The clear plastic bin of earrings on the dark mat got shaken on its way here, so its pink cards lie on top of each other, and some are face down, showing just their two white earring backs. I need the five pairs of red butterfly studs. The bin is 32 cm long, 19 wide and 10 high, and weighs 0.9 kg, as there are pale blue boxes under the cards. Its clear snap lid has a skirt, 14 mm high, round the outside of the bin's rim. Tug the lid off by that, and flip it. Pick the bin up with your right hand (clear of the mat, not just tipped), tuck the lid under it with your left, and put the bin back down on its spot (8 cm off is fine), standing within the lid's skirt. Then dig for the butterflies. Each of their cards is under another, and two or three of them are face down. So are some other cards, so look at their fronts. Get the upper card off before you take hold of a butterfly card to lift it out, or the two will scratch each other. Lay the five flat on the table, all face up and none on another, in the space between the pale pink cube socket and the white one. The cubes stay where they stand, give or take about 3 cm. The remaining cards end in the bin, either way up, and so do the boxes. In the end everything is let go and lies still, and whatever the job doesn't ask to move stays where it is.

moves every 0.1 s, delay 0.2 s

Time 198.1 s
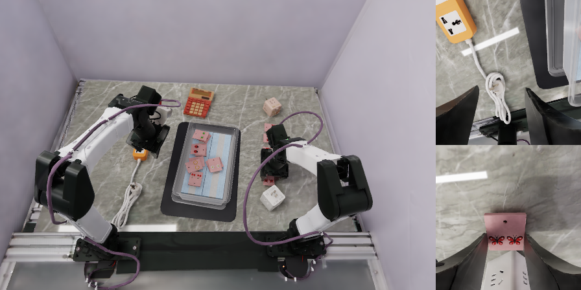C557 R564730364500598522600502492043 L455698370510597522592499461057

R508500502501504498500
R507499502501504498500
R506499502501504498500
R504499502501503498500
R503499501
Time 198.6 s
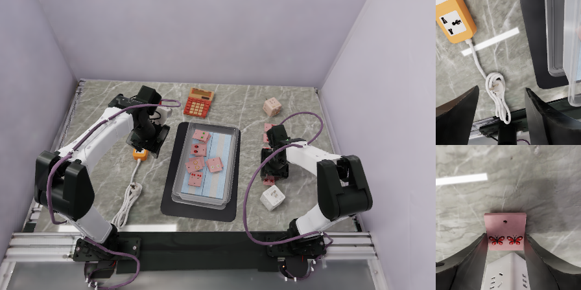C557 R564730364501597523600501491043 L455698370510597522592499461057

hold
hold
hold
hold
R499496502502500501514 L493495499502500500500
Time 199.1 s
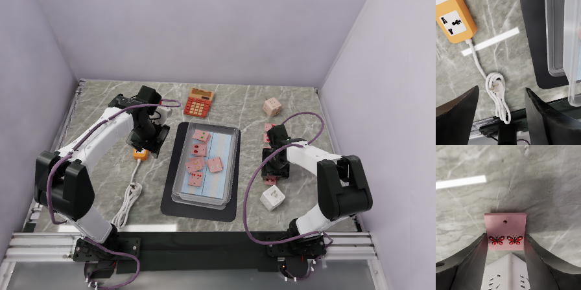C557 R565730365503597523599500489043 L455698370510597522592499461057

R499494503503500501512 L487491499504500499500
R499484504507500502510 L476489498505500499500
R498475504511499503500 L469486496505500499500
R499463502515499504500 L475489494504501499500
R499457500517499504500 L484495492502503499500
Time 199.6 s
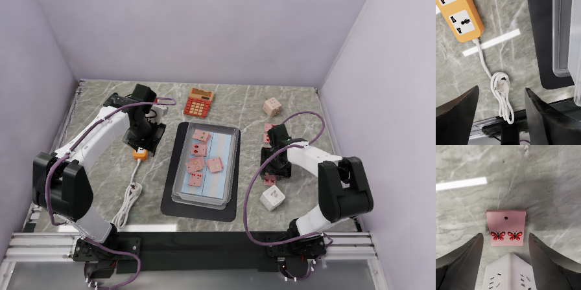C557 R565728365502596526599501489055 L450696371509596525593501463057

R499450500514499503500 L495501490500504499500
R499446500509499502500 L500504489498504499500
R500440497 L501502490499503498500
R500431498 L502501491
R495439501497495499500 L502501491
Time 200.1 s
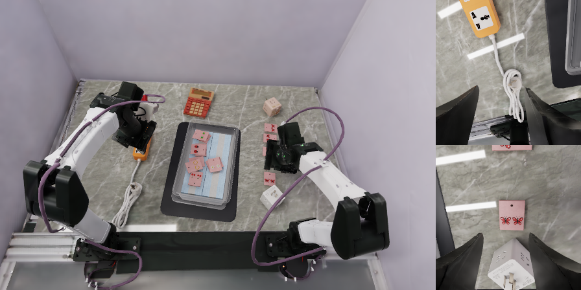C557 R565711367498589546599508490055 L444694372508596528593503463057

R490453502493491498500 L502501491
R475472512493480497500 L502500493
R460484521494470497500 L502499497
R444489529498460498500
R436487535501455500500
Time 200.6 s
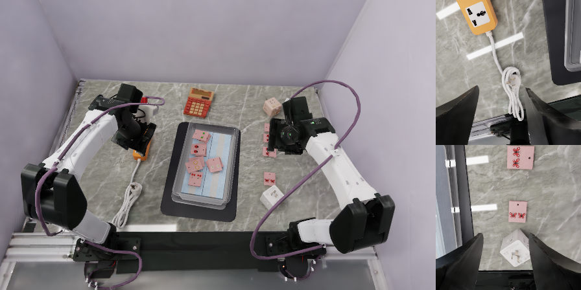C557 R562690373496588547600507496055 L445694370510596528592501461057

R430487538505453501500
R426489539507452503500
R421493536508451503500
R417494536510450505500
R413497533512450506500
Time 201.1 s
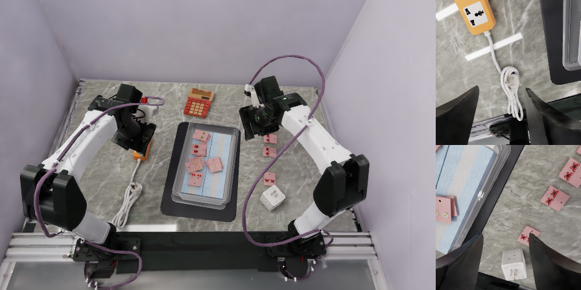C557 R540689387477589540591504542055 L445694369511596527592501461057

R411500528513450507500
R414504522512453508500
R417507518512456508500
R437521509508465507500
R455533502505473506500
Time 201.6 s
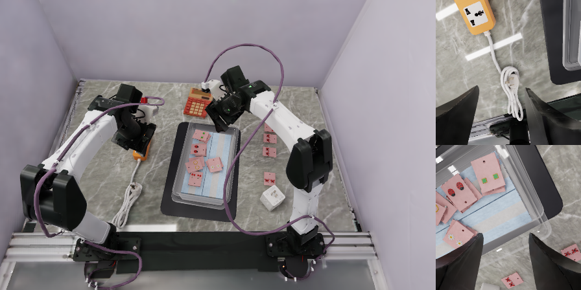C557 R512693399456585530557501582055 L445694369511596527592501461057

R472535498503482505500 L500502501
R481535498502488505500 L500504501499499501500
R483526498502491505500 L500509501497499501500
R483517499502492505500 L500513502495499501500
R483507500502492505500 L500513502495500502500
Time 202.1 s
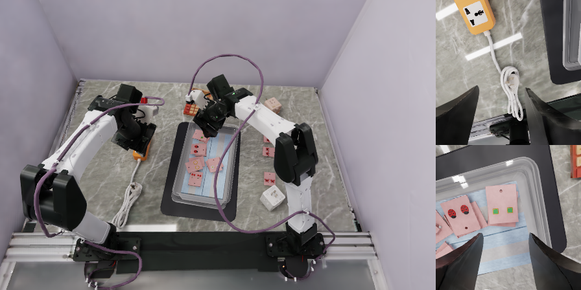C557 R503705400449583522538498593055 L445694369511596527592501461057

R483503499501493505500 L500510502496500501500
R485504496500493505500 L500504501
R486504495499493504500
R486504495499493504500
R487504494499493503500
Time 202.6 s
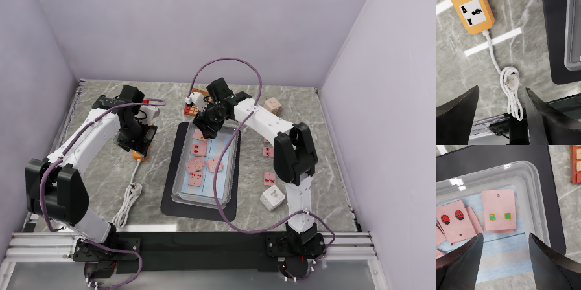C557 R502707401448582524537497593055 L445697370510597523592500461057

R488504495499494503500
R491502496500496502500
R495499498
R498498500
hold
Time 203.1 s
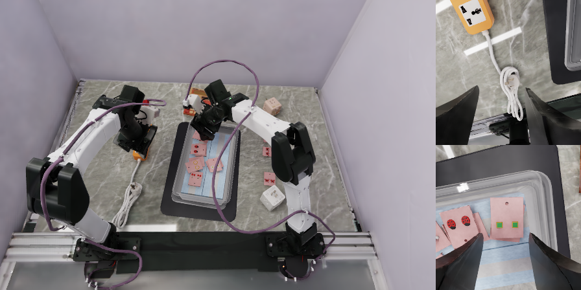C557 R498709400445581520532499595055 L445698370510597523592500461057

hold
R502499500
R502500500
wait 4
R501499501
R501498501
R501498501
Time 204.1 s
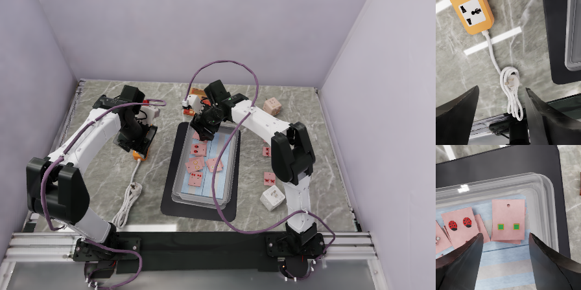C557 R498709400444581519531499595055 L445698370510597523592500461057

R501498501
R501498501
R501498501
R502501502499500500500
R502505503498500499500
R503509504
R503513505497500498500
R503516504497500498500
R502518503497500498500
R501513503
R502510504
R502508504
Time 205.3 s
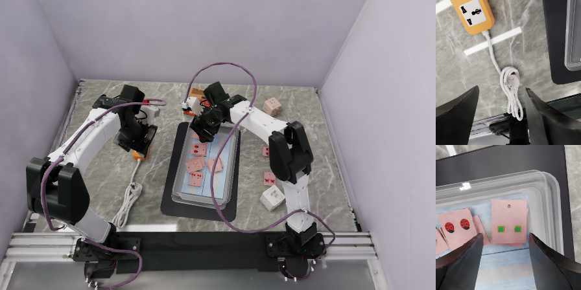C557 R498712400445582518531500595055 L445698370510597523592500461057

R502508504
R502508504
R502508504
R502507503
R500504503
R500500502
R499497502
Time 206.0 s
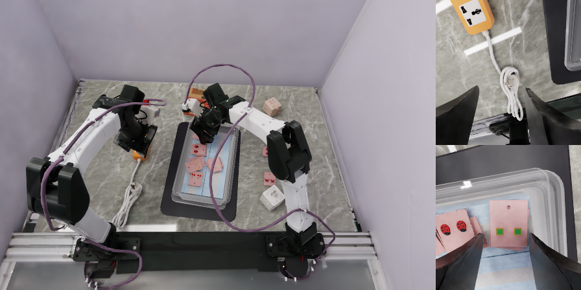C557 R498714400446583517531501595055 L445698370510597523592500461057

R498496501
R498497501
R498497501
R499497501
R499497501
R499497501
R498497501
R499497501
R499498500
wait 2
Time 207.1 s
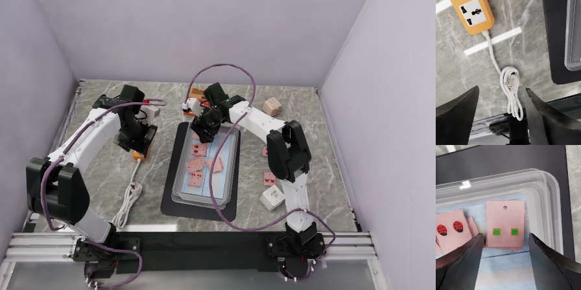C557 R498714401446582517531501595055 L445698370510597523592500461057

hold
R500501499
R500502499
R500502499
R501502499
R501502499500500500483
R501503499500500500483
R500503499500500500488
R501503498499500500495
R502503498499500500495
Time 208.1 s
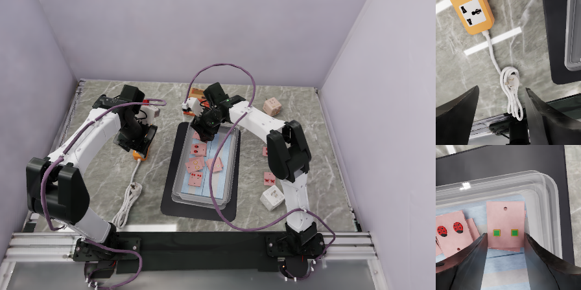C557 R498714401445582518531500595043 L445698370510597523592500461057

R502504497499500499495
R502504497499500499506
R501503498
R503503499
R502502499
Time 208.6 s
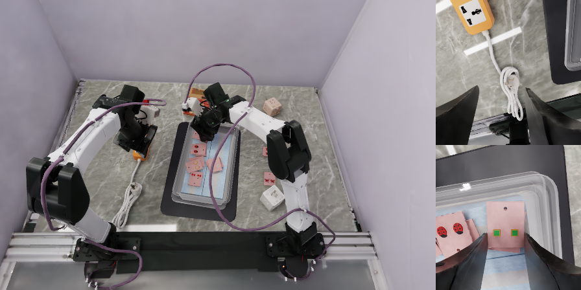C557 R498714401445581517531501595043 L445698370510597523592500461057

R503503499
R502502498
R502502499
R502502498
R503502499
R503502499
R503502499
R502486499502500501500
R501469499505500503500
R502457499507500505500
R501444500510500507500
R497429504512500509500
R494421507513500510500
R494426497510499507500
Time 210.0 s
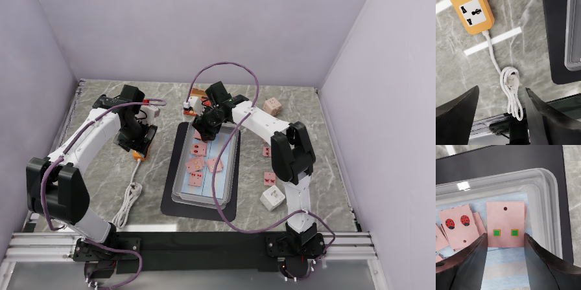C557 R499709399443580519531499595043 L445698370510597523592500461057

R494430489507498506500
R497449464503496503500
R497466442500494501500
R493477424499492500500
R491485416498491500500
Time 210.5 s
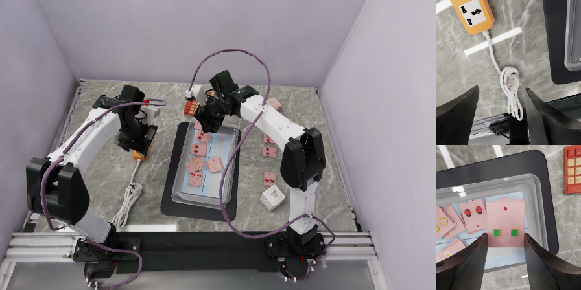C557 R500693396441577523530495595043 L445698370510597523592500461057

R490486421498492501500
R492487426498494501500
R493493440499496502500
R493501451499497502500
R493515472
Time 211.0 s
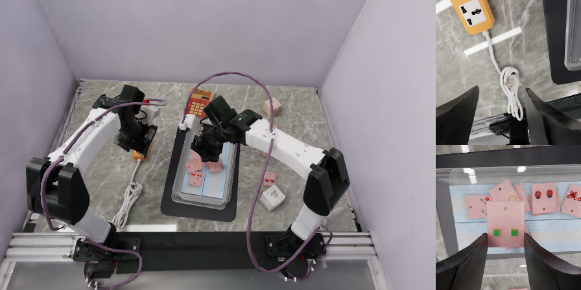C557 R499692363442581511516498599043 L445698370510597523592500461057

R489525490501501503500
R486529502501502504500
R483528507502502504500
R481525508502501505500
R482523507502501504500
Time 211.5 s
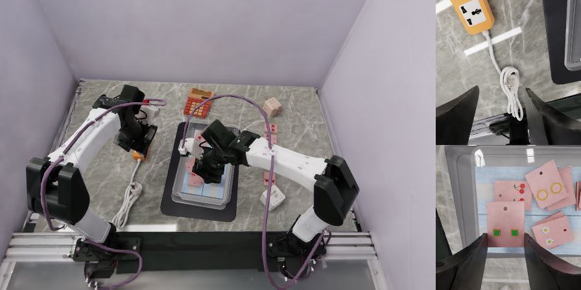C557 R501704352446584505513502599043 L445698370510597523592500461057

R483514506502501505500
R483506507503501506500
R483499506503500506500
R482497506503500506500
R482495506503500506500
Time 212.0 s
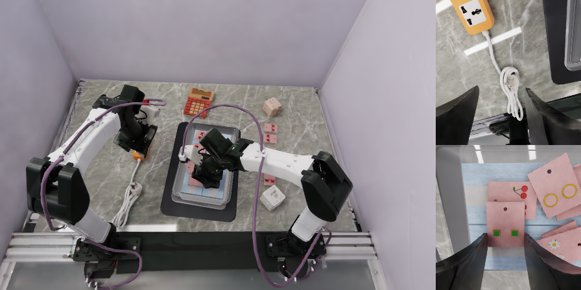C557 R501713352447585505514503599043 L445698370510597523592500461057

R484495505502500505500
R486495503501500504500
R487496503501500504500
R488496502501500504500
R489495502501500503500
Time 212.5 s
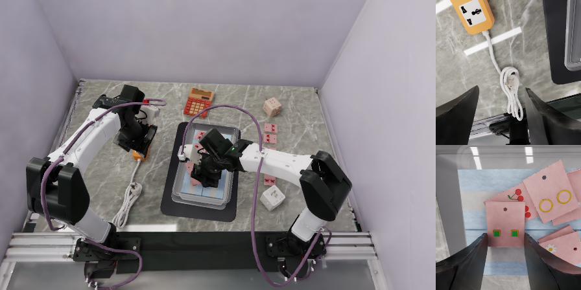C557 R500714353446584506515502599043 L445698370510597523592500461057

R489494502501499503500
R493494502
R496493503
R498494502
R499496500
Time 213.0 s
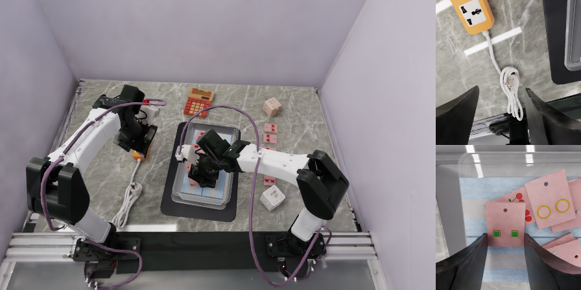C557 R498714353444583507515502599043 L445698370510597523592500461057

R500497499
R501498499
R502499499
R502500499
R503500499
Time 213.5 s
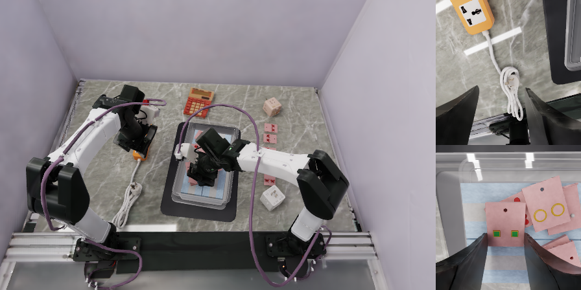C557 R496713354443582507514501599043 L445698370510597523592500461057

R503500499
R503500499
R502500500
R502500500
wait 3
R500495501501501502514
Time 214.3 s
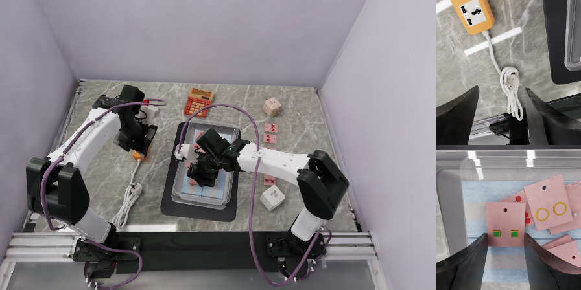C557 R497713353444582506514502599043 L445698370510597523592500461057

R499491501502501503509
R499479501504500506507
R500469501506500508500
R500459502507501511500
R501456502508501512500
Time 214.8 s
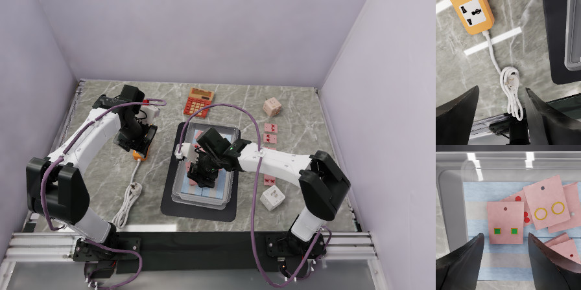C557 R497711353442581508514501599053 L445698370510597523592500461057

R499472517504503507500
R495489531501505503500
R494501554499508500500
R495509567497510498500
R497511573497511497500
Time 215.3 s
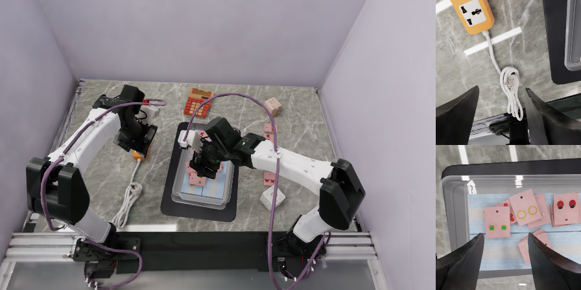C557 R495696359433572516517495598053 L445698370510597523592500461057

R497508575497511497500
R497507572497510498500
R497509570497510498500
R499518555496508497500
R500526542496506497500
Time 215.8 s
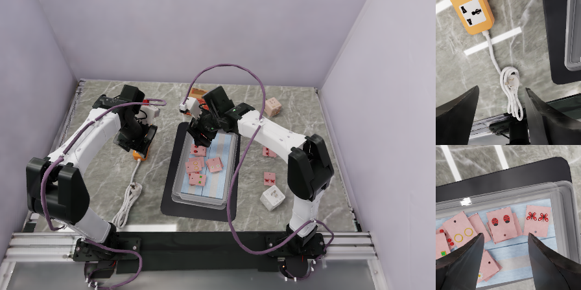C557 R494697390437573525534497594053 L445698370510597523592500461057

R503537519495504496500
R505542504494502496500
R504533499496501497500
R503526499497501498500
R502521501
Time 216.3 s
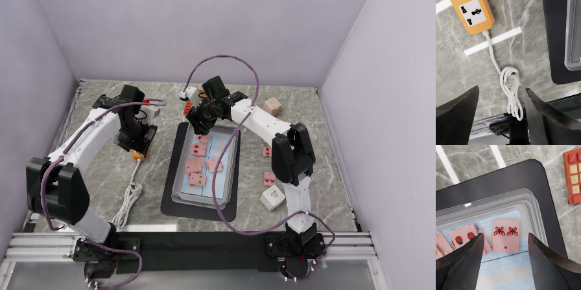C557 R494703403440576527540499592053 L445698370510597523592500461057

R501518502
R501519501
R502519501
R502517500
R501511500
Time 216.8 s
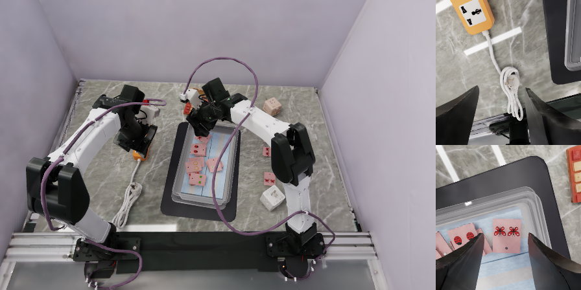C557 R494706402441576526540500592053 L445698370510597523592500461057

R500504501
R499498502
R500497501
hold
hold
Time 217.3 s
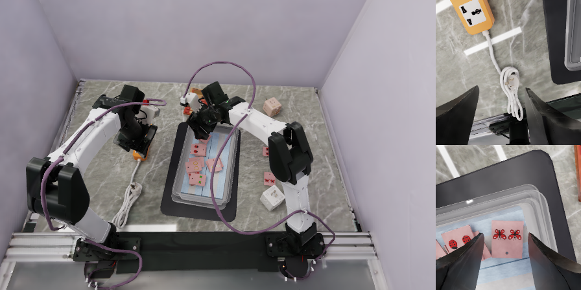C557 R494710402442577525540501592053 L445698370510597523592500461057

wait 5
R501502500500501499500
R501506500500501498500
R501511500499502497500
R502516501499503497500
R502519501499503497500
R502521501499502497500
R501519501500501497500
R500515502
R499510502
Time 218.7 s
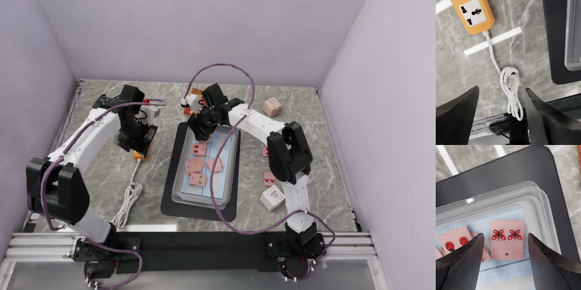C557 R495713402443578525542501591053 L445698370510597523592500461057

R499508502
R499508501
R499508501
R500508500
R500508500
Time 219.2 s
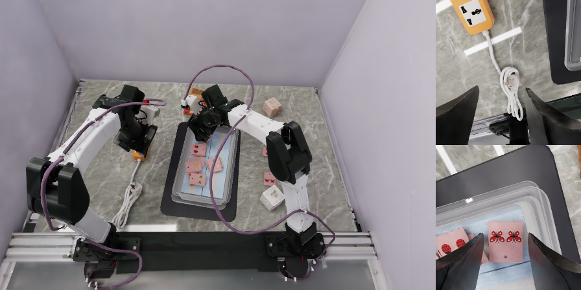C557 R495714402443578526543501590053 L445698370510597523592500461057

R499506499
R499502499
R498500499
R498499498
R498499498
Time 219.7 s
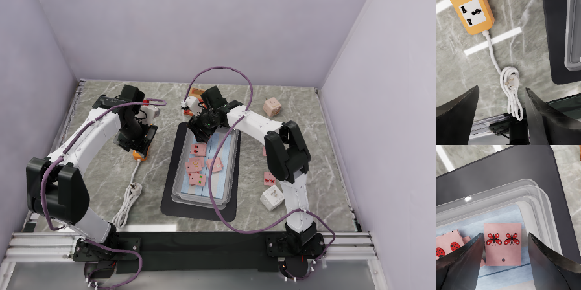C557 R495716403445579526543500590053 L445698370510597523592500461057

hold
hold
hold
hold
R500499500500500500485
R500499500500500500485
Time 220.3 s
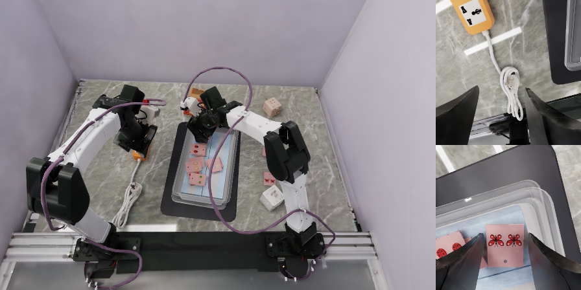C557 R495716402445579526543500590053 L445698370510597523592500461057

R500494501501500501490
R500488501502500502495
R500478501503500503495
R500467501505500505495
R500453500507500507505
R500440500509500508500
R498426502511500509500
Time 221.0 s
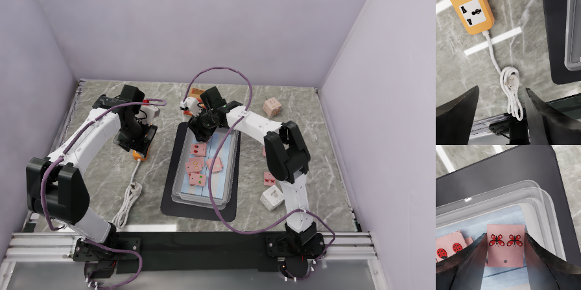C557 R495715402445579526543500590043 L445698370510597523592500461057

R498419504510500509500
R505422500507499506500
R513423497505498504500
R536446486501496501500
R556467477498493499500
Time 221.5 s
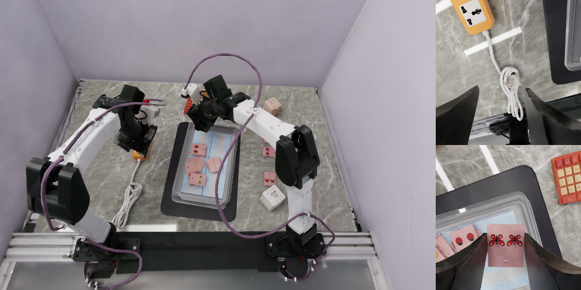C557 R494696404440572534543494590043 L445698370510597523592500461057

R573482473497490498500
R581491470496488497500
R578494469497486498500
R574494467498484498500
R572493465498483499500
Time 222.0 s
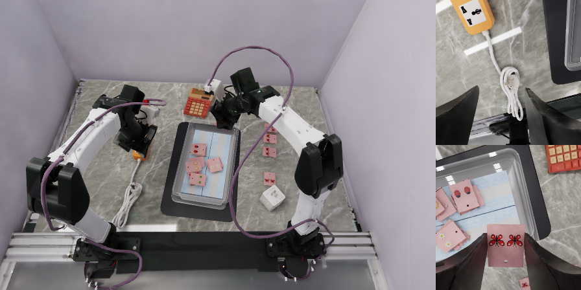C557 R516688398440575530539495592043 L445698370510597523592500461057

R570493464498482499500
R569493463498481500500
R569493462498481500500
R559504462496482500500
R548513463494484501500
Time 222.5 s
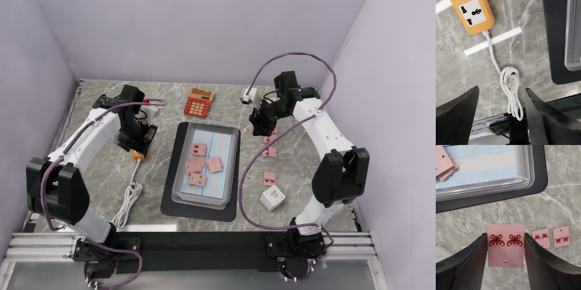C557 R546688391441578521527494596043 L445698370510597523592500461057

R526526469494486503500
R510536475494489504500
R500548483494492505500
R497555492495495505500
R497557500498498506500
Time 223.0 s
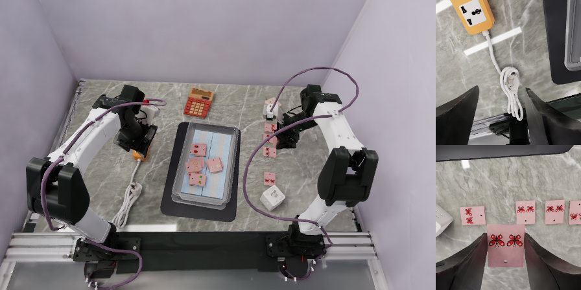C557 R564697382442581509514499599043 L445698370510597523592500461057

R497555504500499505500
R497547506502500505500
R497540508504500505500
R497531508503500505500
R497525506502500505500
